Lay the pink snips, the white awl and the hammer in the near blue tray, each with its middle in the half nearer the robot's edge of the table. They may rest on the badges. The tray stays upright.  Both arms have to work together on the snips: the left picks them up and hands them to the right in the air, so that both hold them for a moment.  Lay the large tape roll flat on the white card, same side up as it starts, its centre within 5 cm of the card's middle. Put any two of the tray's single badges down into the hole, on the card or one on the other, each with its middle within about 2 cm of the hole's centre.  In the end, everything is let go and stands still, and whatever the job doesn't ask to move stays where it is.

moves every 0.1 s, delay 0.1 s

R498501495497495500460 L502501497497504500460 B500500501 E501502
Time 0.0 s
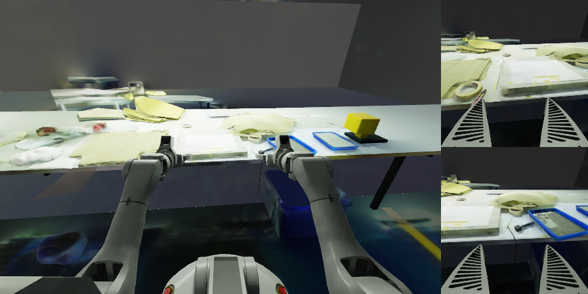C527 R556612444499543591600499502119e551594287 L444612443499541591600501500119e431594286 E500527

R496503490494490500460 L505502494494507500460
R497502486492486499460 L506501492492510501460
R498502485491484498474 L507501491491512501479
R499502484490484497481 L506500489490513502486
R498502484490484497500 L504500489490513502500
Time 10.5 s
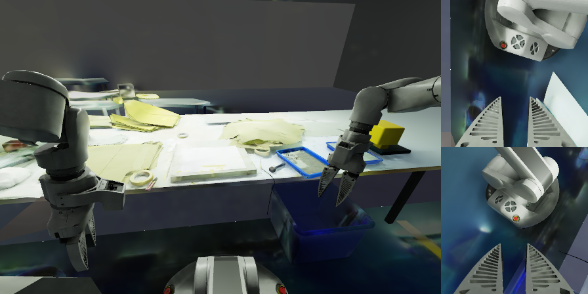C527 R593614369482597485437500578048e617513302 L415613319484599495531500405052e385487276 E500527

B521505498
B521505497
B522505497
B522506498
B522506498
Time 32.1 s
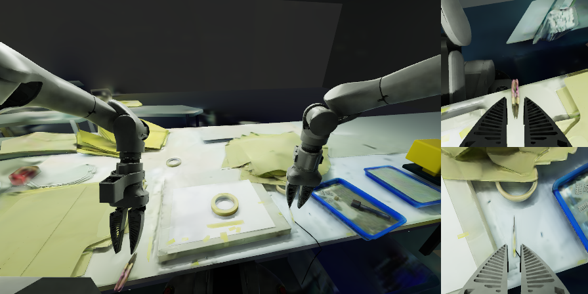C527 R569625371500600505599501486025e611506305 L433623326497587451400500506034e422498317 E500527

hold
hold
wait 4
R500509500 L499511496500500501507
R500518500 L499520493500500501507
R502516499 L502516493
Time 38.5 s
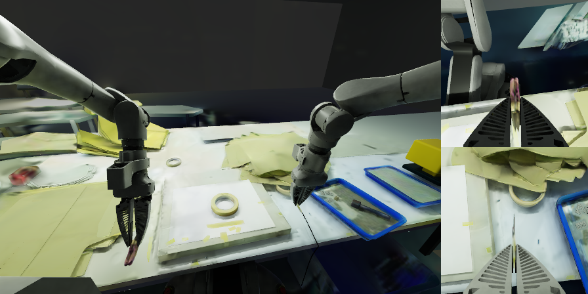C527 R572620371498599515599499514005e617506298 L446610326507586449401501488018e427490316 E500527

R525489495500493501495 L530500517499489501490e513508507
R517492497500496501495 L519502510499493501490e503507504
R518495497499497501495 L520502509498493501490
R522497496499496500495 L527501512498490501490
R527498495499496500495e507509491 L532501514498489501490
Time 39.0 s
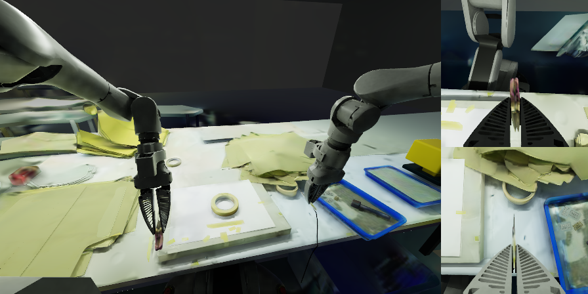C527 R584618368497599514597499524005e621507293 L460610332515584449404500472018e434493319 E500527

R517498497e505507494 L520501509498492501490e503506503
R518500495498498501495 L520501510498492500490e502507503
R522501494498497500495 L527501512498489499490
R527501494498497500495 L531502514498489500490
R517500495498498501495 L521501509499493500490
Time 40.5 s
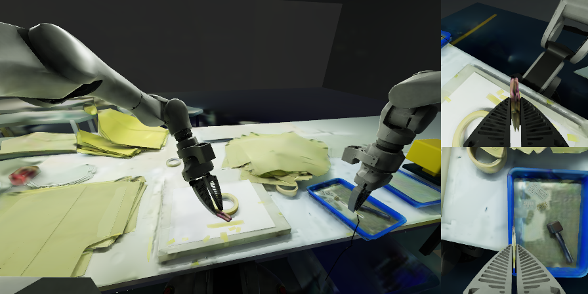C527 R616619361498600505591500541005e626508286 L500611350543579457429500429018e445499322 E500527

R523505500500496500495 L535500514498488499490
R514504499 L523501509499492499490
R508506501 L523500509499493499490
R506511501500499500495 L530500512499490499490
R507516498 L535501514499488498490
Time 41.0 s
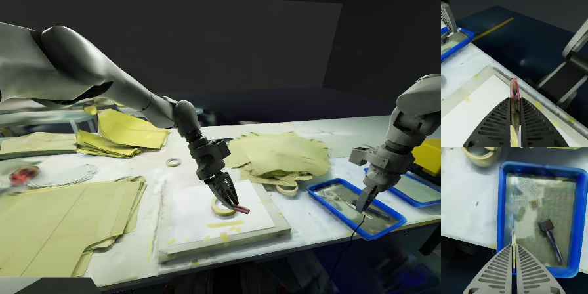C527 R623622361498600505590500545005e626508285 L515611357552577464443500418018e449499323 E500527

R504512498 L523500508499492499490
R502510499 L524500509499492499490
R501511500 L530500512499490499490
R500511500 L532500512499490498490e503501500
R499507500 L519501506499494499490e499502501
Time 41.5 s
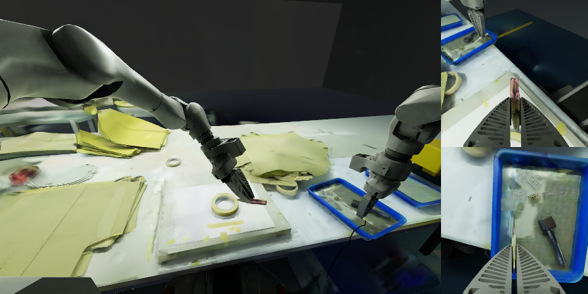C527 R625628360499600504589499545005e626510286 L530610363560575472458500409018e452499323 E500527

R498506501 L512503505499495500490
R497506501 L513502506499494500490
R497506501 L516500505499494499490
R496504501 L510501502500497499490
R496503501 L509500502500498500490
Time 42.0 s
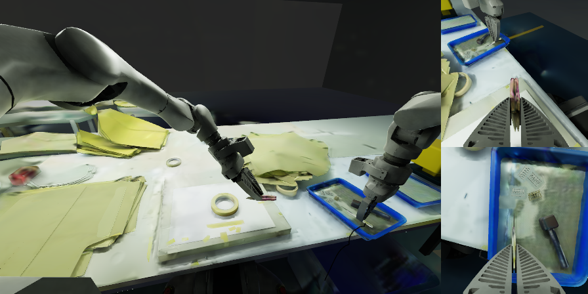C527 R626631360499600504589499545005e626511286 L536611366563574477466500406018e453499323 E500527

R496503501 L509500503499497500490
R497503501 L509499503
R497502502 L506500502
R496502502 L506500502500498499490
R496503501 L506500502
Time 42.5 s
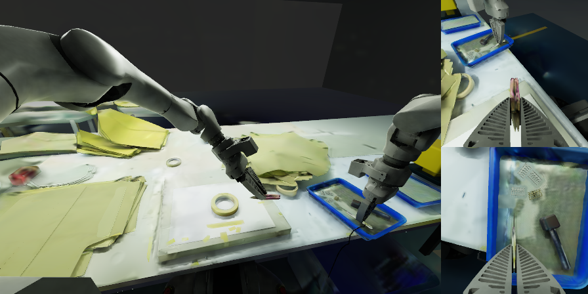C527 R626632360499600504589499545005e626512286 L539611367564574479469500405018e455500323 E500527

R496502501 L505499501
R496501501 L504499501500498500490
R496501502 L504499501
R496502502 L503499501
R497502501 L503499501
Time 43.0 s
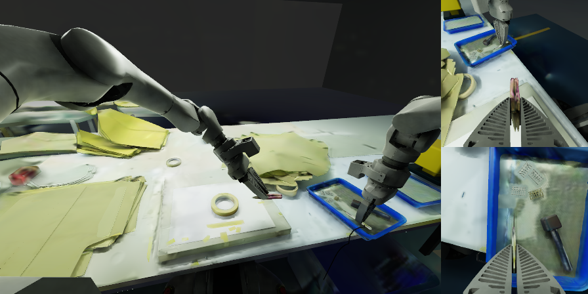C527 R625633360499600504589499545005e626512286 L541611368564574480471500404018e455499322 E500527

R498501501 L502499501
R498500501
hold
R498500501
R498500501
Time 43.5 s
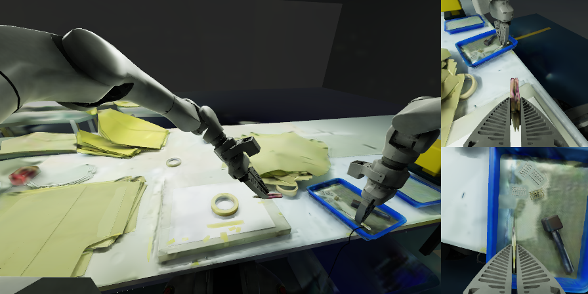C527 R625634360499600504589499545005e626513286 L542611368564574481471500404018e456500322 E500527

hold
hold
hold
hold
hold
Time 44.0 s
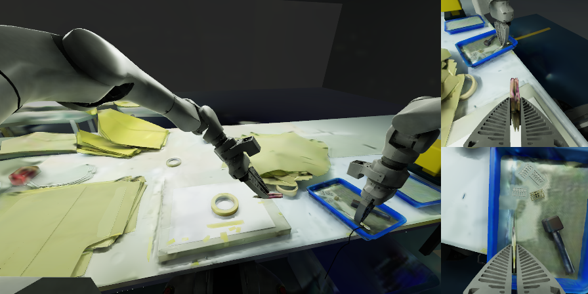C527 R625634361498600504589500545005e626513286 L542611368565574481471500404018e456500322 E500527

hold
hold
hold
hold
hold
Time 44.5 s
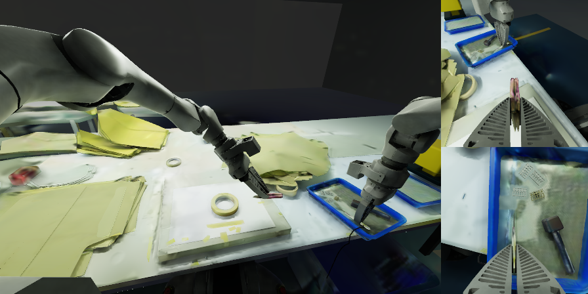C527 R625634361498600504589500545005e626513286 L542611368565574480471500404018e456500322 E500527

hold
hold
hold
hold
hold
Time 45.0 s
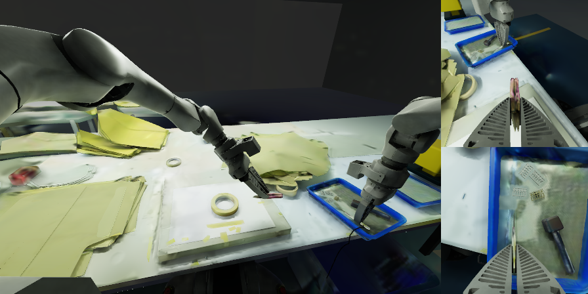C527 R625634361498600504589500545005e626513286 L542611368565574480471500404018e456500322 E500527

hold
hold
hold
hold
hold
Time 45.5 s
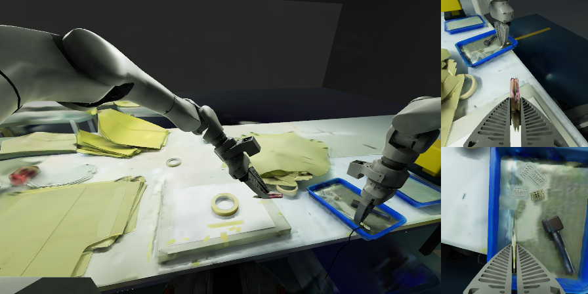C527 R625634361498600504589500545005e626513286 L542611368565574480471500404018e456500322 E500527

hold
R500500500500499500534
R500500500500499500534
R500500499500500500525
R501499500500500500505
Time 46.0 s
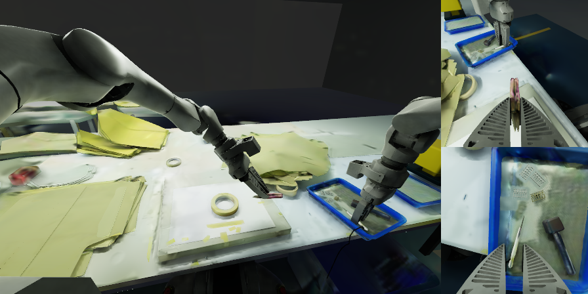C527 R624634361498600504589500545036e626513286 L542611368565574480471500404018e456500322 E500527

hold
hold
hold
R501484500
R501469500
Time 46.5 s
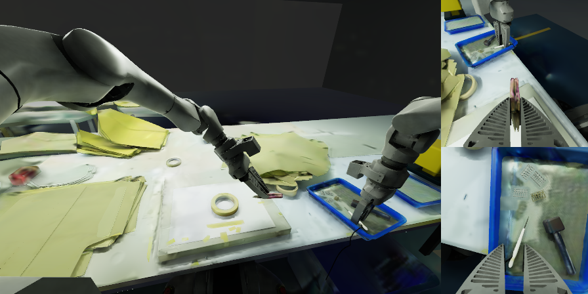C527 R625632361498600504589500545037e626511286 L542611368565574480471500404018e456500322 E500527

R496454501501498500500
R492447502501497500500
R475452504503492502500
R462461505504486502500
R458474504504485503500
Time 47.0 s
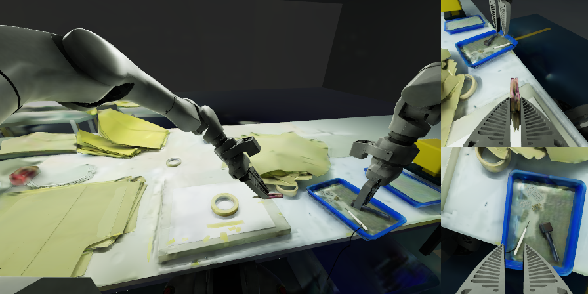C527 R616611361495600506584501555037e627503282 L542611368565574480471500404018e456500322 E500527

R462483504504487503500e502497494
R466489503504488502500e502500495
R465490502503488503500
R464488503503487503500
R465488504503488503500
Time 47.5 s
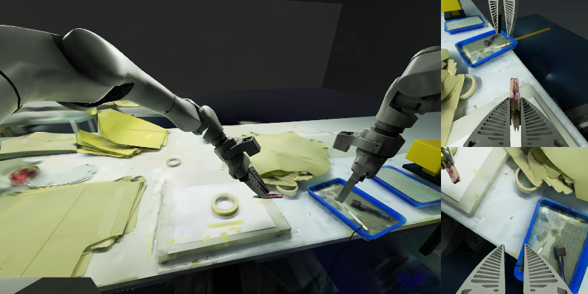C527 R598605362489599510570501572037e627500280 L542611368565574480471500404018e456500322 E500527

R465488504503488503500
R464488503503487503500
R465488503503488503500
R465488503502488503500
R464489503502487503500e497500507
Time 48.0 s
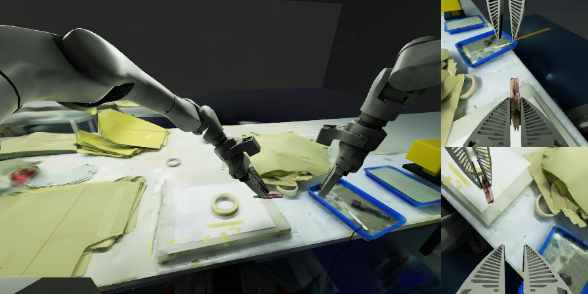C527 R581599363482598511554500584037e626498281 L542611368565574480471500404018e456500322 E500527

R466490502502487503500e498502507
R465497499501488504500
R463498501501488504500
R463499501501488503500
R467510502500491502500
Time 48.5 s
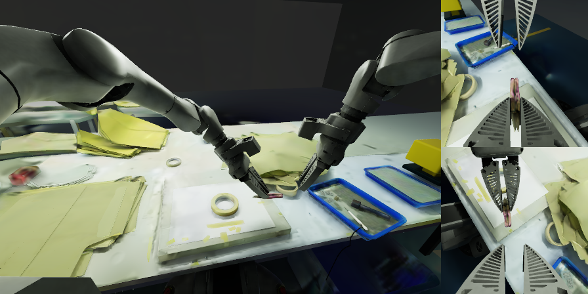C527 R564595365474596510534499594037e623497286 L542611368565574480471500404018e456500322 E500527

R472519502500494502500
R477521500499496502500
R480516499499497502500
R485514500
R490514500
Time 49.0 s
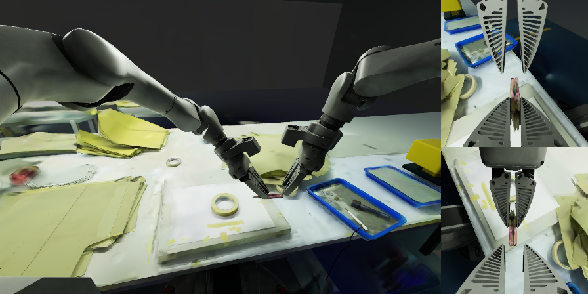C527 R554603366472596509527499596037e620499292 L542611368565574480471500404018e456500322 E500527

R492512500
R493509500
R493508500e499508505
R493507500e499509504
R497510498
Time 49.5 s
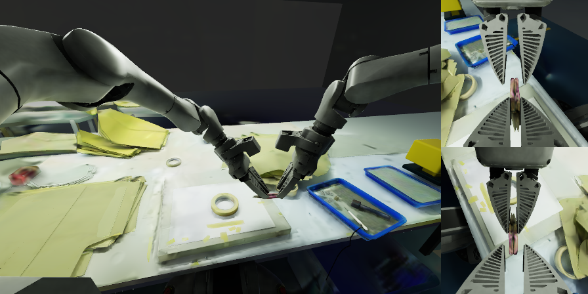C527 R550607367471595508527500596037e619501294 L542611368565574480471500404018e456500322 E500527

R498509499
R498506500
R499503499
R499501499
hold
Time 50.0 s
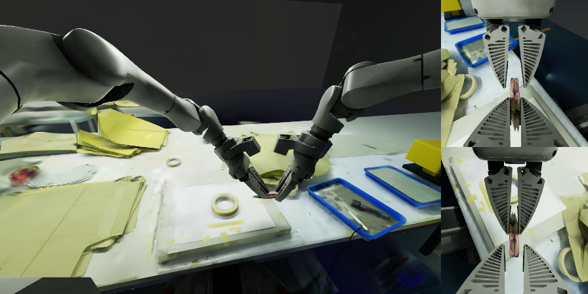C527 R550609367471595508527500596037e619502295 L542611368565574480471500404018e456500322 E500527

hold
R499500500500500500462
R499500500500500500462
R499500500500500500481
R500500500500500500485
R500500500500500500485
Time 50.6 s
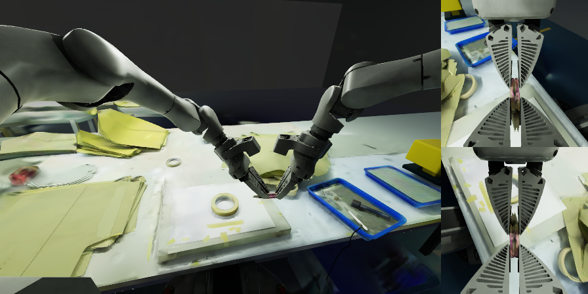C527 R550609367471595508527500596016e619502295 L542611369565574481472500404018e456500322 E500527

R500500500500500500485
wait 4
L500500499500499500529
L500500499500499500529
L500500500500500500525
L499499504500499500505
hold
hold
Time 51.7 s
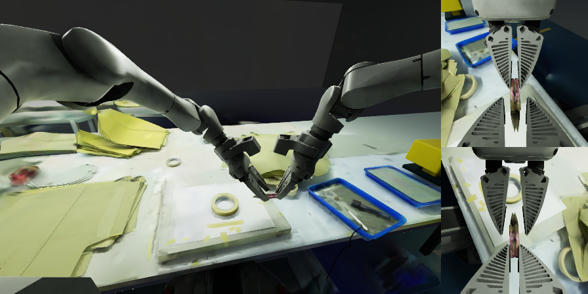C527 R550609367472596508527500596016e619502295 L542611368565574481472500404045e455499322 E500527

hold
R514500496499500498490 L492489502
R529500492499501495490 L484477504
R527500495499501495490 L485478506
R528499496499501497490 L481481505
R535501496500502497490 L474481503
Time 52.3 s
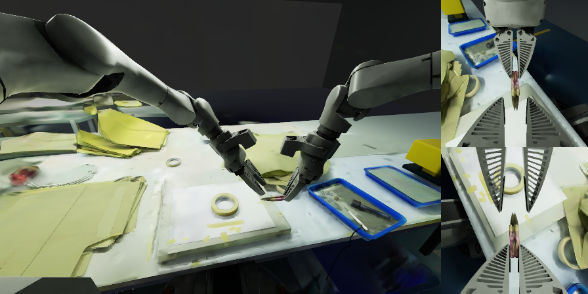C527 R560610364476597506528501596016e621502292 L536604369565574480472499404045e451494321 E500527

R538500498500503498490 L470478504
R525498499 L479484503
R526499501501502500490e510511486 L476493500501499501500e477490495
R533501500501503500490e512514482 L468499496501498501500e470490493
R538503499500504500490 L463499497501497501500
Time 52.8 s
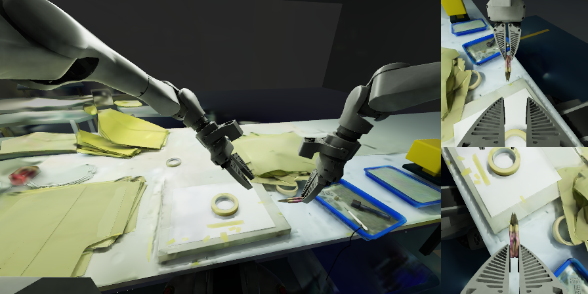C527 R575611363479597507532500595016e626505285 L524598369565574481474499404045e442489319 E500527

R526501501 L473499499
R526500502501503500490 L475498499501498500500
R533502501501503501490 L469501497
R538502501501504501490 L463502496501498501500
R526500502501503501490 L475500497
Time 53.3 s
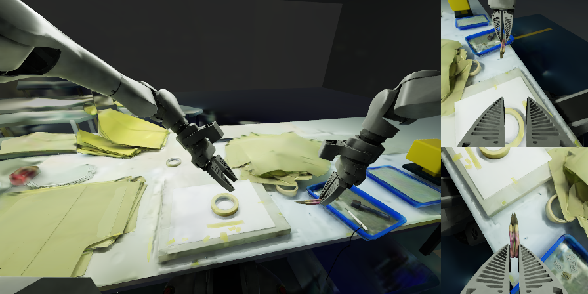C527 R591612363478597508537501593016e629510277 L508599366564575484477498403045e431486315 E500527

R526500501501503500490 L476499498501498501500e477497491
R533502500501503500490 L470500497e473498489
R539502501501504501490 L464501496501497501500
R527501502500503501490 L474501496
R527501501500503500490 L475499497501499500500
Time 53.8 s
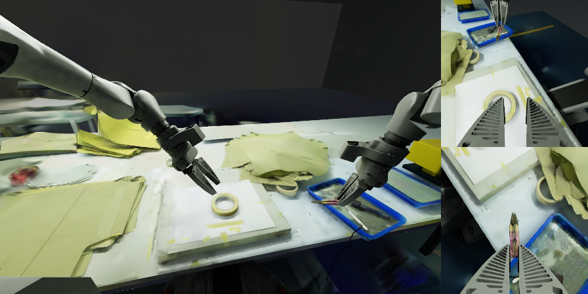C527 R605613363477597510542500591016e631514272 L495599364563576486481498402045e420485311 E500527

R533503499500503500490 L469501497501498501500
R539505498500504500490 L463502495
R527503499 L476499497e478502488
R527503499501503500490 L475500496501499501500e476504486
R533504498500503501490 L468502494500497501500
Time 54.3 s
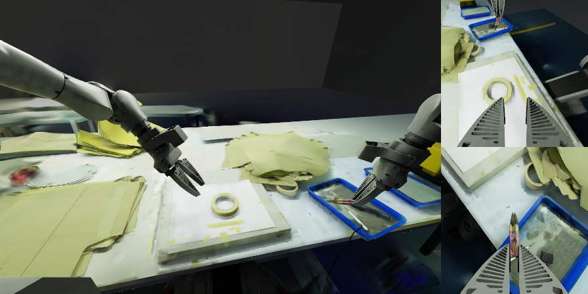C527 R619614363477597512546500589016e632516270 L481600362563577489483500402045e412485306 E500527

R539504498500504501490 L462503493500497501500
R527504498 L475500497
R525509499501503501490 L476500497501499501500
R529514499502503503490 L470501495e478508483
R531517498502504504490 L468501495501498501500e475510481
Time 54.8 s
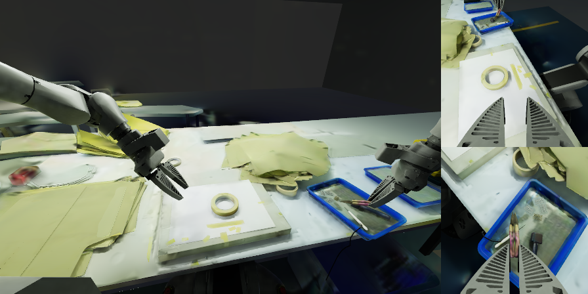C527 R635617364476596515551499586016e632519270 L466601360561578490485499401045e403486300 E500527

R519513497500502503490 L480501497
R507516497501501503490e499503504 L483502497
R501519499502500505490 L483501497
R503518499502500505490 L482502497500499501500
R503514497 L488501499
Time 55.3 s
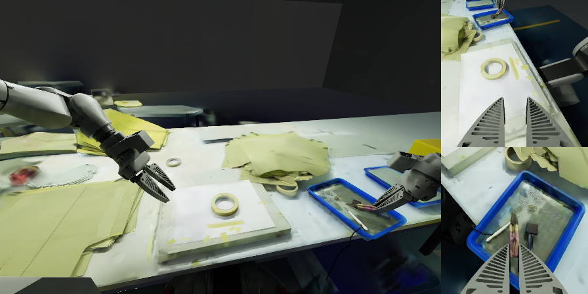C527 R640624364469593520553500585016e632522272 L458602358562578492489499401045e397489295 E500527

R501513496501500502490 L490500499e492505493
R499510501 L489501498e492506493
R499510499501500502490 L490502498
R499507499 L492503499
R500507499501500502490 L492502499
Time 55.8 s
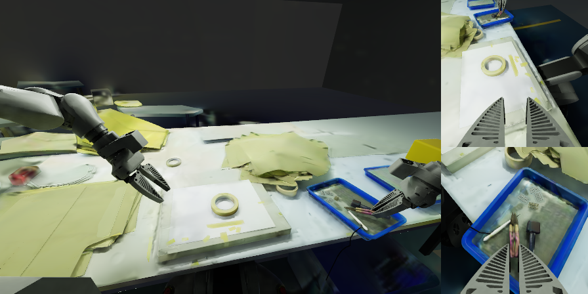C527 R640628364466592521552500585016e631525273 L455601358562578493489500401045e394490292 E500527

R499507500 L492502498500500501500
R500506498 L493502499
R499504500500501501490 L494501499
R499503501501501502490 L494501499
R500504500 L494501499
